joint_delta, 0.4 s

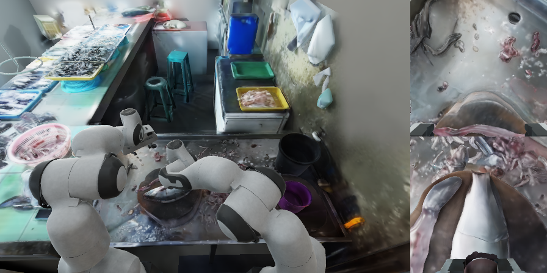R joints 59 30 -15 -107 10 134 143, 444 136 213, -1 -2 -100, -85 -53 2, 23. L joints -9 13 14 -120 -4 132 14, 571 370 287, -1 0 -100, 63 -78 -1, 75. Camera -86 -12 1129, 68 2 -73, 4 -100 1

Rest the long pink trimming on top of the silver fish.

R500528511518513519508503 L500500500500500500500501
